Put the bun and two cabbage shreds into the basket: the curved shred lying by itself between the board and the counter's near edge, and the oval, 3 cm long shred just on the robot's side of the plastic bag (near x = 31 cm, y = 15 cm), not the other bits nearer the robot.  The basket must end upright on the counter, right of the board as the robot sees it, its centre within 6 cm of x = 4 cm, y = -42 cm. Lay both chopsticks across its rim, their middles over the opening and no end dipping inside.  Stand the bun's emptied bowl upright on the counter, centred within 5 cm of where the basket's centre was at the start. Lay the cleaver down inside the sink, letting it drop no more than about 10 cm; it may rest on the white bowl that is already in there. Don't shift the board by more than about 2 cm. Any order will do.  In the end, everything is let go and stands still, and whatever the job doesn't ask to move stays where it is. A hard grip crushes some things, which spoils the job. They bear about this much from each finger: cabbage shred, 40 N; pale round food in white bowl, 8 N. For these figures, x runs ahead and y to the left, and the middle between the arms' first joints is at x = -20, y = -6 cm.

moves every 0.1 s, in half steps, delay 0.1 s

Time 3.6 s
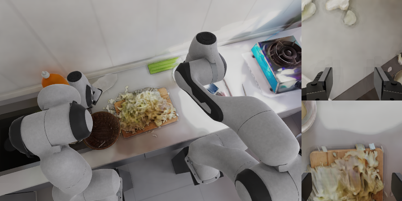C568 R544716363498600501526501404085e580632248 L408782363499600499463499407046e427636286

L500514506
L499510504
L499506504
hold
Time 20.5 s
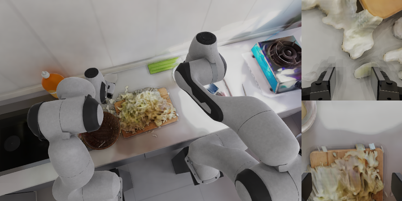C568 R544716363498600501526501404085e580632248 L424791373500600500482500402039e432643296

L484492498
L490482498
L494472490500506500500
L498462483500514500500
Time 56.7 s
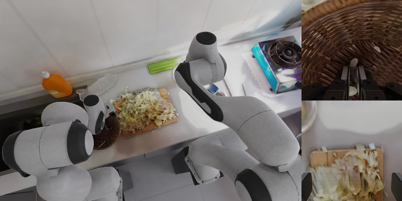C568 R544716363498600501526501404085e580632248 L428787327497599490556493417009e431629271

L501498494
L502500492
L502500492
L501500494
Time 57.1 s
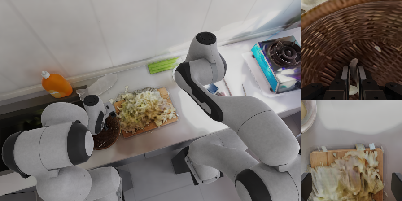C568 R544716363498600501526501404085e580632248 L428787326497599490556493417009e431629270

hold
hold
hold
hold
R510506502500492500465 L500500500500498500529
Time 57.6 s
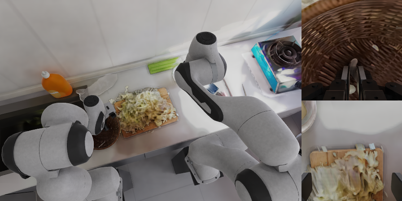C568 R544716363498600501526501404085e580632248 L428786326497599490556493417009e432629270

R519514505500484500465 L500500500500498500529
R537528509500468500466 L500500500500500500529
R554538514498456500481 L500500500500500500519
R563546520500448500495 L498486501500496500506
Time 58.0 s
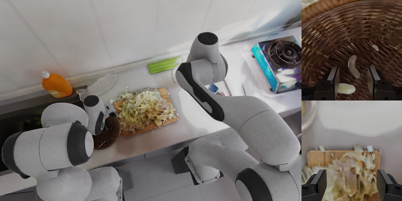C568 R549718363498600499540500408050e581632249 L428786326497599490556493418038e432628269

R564552525500444500500 L496470501500492498500
R556550525500448500500 L489442503501484496500
R547546525500452498500 L484418504501478494500
R542542523500456498500 L480402505503476495500
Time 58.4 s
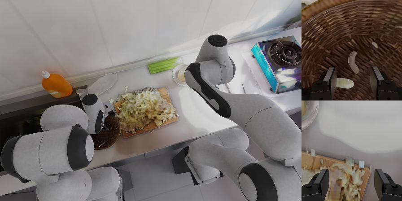C568 R558724364497600498561500421050e583632251 L427780325499599489564492423038e434627262

R545542524500452498500 L458410510504470493500
R553546526499448498500 L439424511506464491500
R559550527499444498500 L418446514505458489500
R563554528499444498500 L407464516505456489500
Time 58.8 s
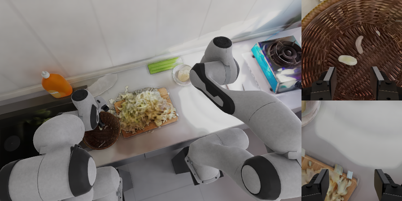C568 R566730366497600497579500439050e585631255 L418768326503600491577492437038e436625251

R559552529499446498500 L402484520503458488500
R555550526499450498500 L403496525503460488500
R545542524500458498500 L413504525501464488500
R549544525501454496500 L433514526501474490500
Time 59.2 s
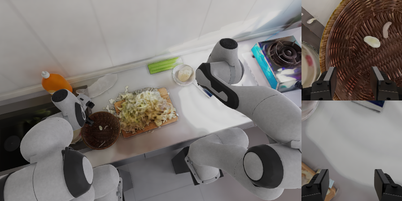C568 R573735368497600496590501457050e586629259 L406765327507600495587491452038e434624249

R555546526501450496500 L452522525498482491500
R561550528499446496500 L473524524498492493500
R565554527499444498500 L486522521498496493500
R567556529499442498500 L493518521500498494500
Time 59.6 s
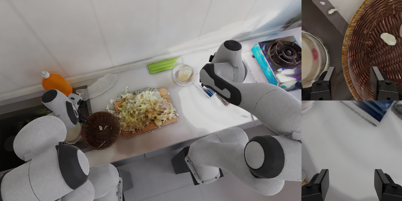C568 R581741370498600495598501480050e587628264 L401766327509599495590490458038e432625251

R570554532499442496500 L493516519
R572552533499442496500 L493514519
R574550535498442493500 L492514516
R575548536498442493500 L492514515
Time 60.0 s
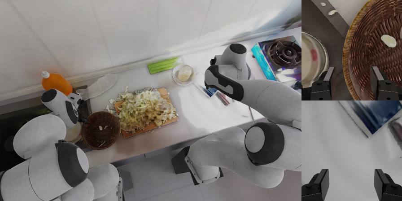C568 R589749371498600495600503509050e588627271 L401766328510599495591489459038e431625253

R577550538498442491500 L493512511
R579550537498442491500 L496510507
R579550537498442491500 L499504504
R578562534498448491500
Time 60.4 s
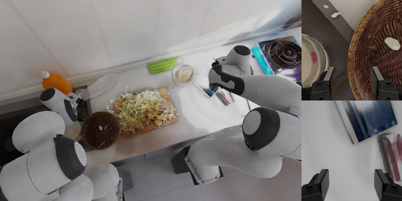C568 R599756374500600495592502540050e586626281 L399768330512599494590487459038e430625256

R574570533498454491500 L502496500
R566574531498464493500 L504494499
R553560528496474493500 L504494499
R545556526496484491500 L504494499
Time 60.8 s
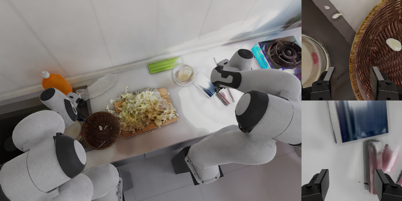C568 R606765375500600495583503555050e582626292 L399768330512599495590487459038e430625256

R535548525498490491500 L505496497
R529544524500494492500 L503496497
R528540520500496494500 L501496496
R526534519500496494500 L501496496
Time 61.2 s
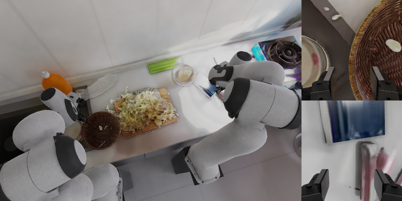C568 R608771376501600495582502557050e577627302 L400768330512599495590487458038e430625256

R524528519500498494500 L501496496
R522526520500498494500 L501496494
R520524518500498494500 L501498494
R520520518500498494500 L503500495
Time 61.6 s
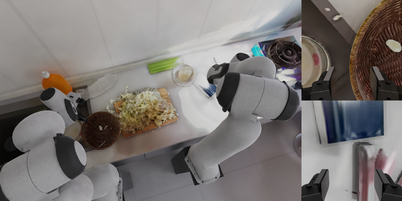C568 R609774377502600494582502557050e574628307 L400768330512599495590487459038e430625256

R521518516500498494500 L503500497
R521518516
R519514515
R519512513
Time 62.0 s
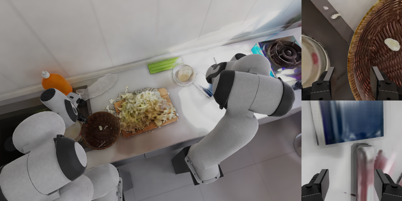C568 R610775377502600494582502557050e573629309 L400767330512599495590487458038e430625255

R519508513
R517506515
R517506515
R515506514
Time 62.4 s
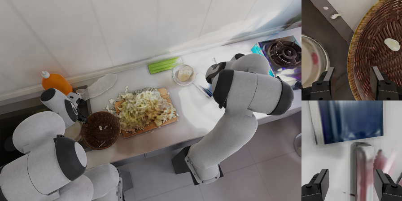C568 R610776378503600494582501558050e572629311 L400768330512599495590487458038e430625255

R515506512
R510506509
R507504506
hold
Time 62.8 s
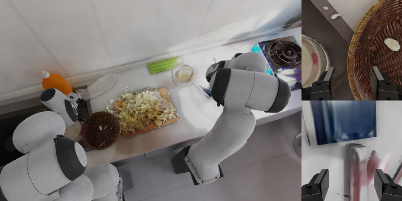C568 R612777379505600494581500558050e571630313 L400768330512599495590487458038e430625255

hold
hold
R496496499
R496496499
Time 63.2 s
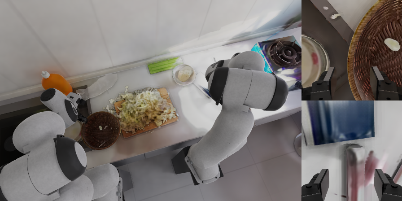C568 R612777379505600494581500558050e570630313 L400768330512599495590487459038e430625255

R496496499
R496496499
R496496499
R496496499
R496496499
R497496497
R497496497
R497496497
R497496497
R497498497
R497498495
R497500495
R498502493
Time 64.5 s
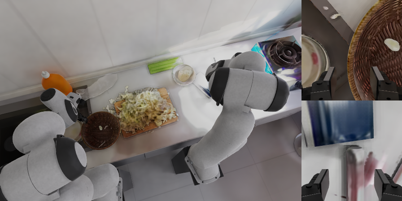C568 R612776380504600494581500558050e571630313 L400767330512599495590487459038e430625255

R499502496
hold
hold
hold
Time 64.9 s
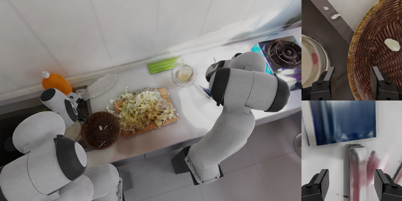C568 R612776379504600494582500558050e571630313 L400767330512599495590488459038e430625256

hold
R500514506502500500500 L499516498
R501528511502502500500 L499530498
R501544511 L499542496
R506556508 L501550496
R511564505 L503550495
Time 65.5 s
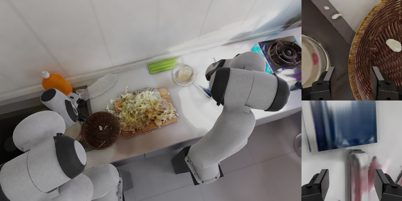C568 R610778380501600497582501557050e571631314 L400770330511599495590488459038e429626258

R514560503495500495500 L503542495
R514556503495500495500 L503538495
R513548507495500495500 L503532497
R514544510495500495500 L503530497
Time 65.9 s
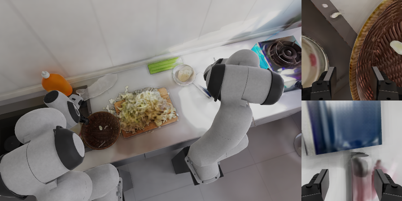C568 R610784379501600497582501557050e570633319 L400775330511599494591487460038e427627262

R511540513497500495500 L503528497
R511540513497498495500 L503524495
R511542513497498495500 L503522495
R512538511495498495500 L503518497
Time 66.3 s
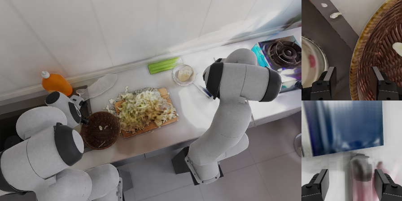C568 R611786379501600497582501557050e570634322 L400777329512599494591487460038e426627264

R512534511495500495500 L503514497
R511530513495500495500 L503512497
R509526513 L501510496
R509524513 L501510496
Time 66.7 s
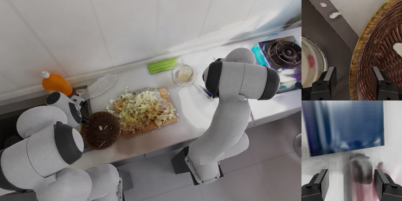C568 R611787379502600497582500557050e569635323 L400778329512599494591487460038e426628265

R507524512 L501510496
R508524510 L501510494
R507522504 L501508494
R506516500 L501504496
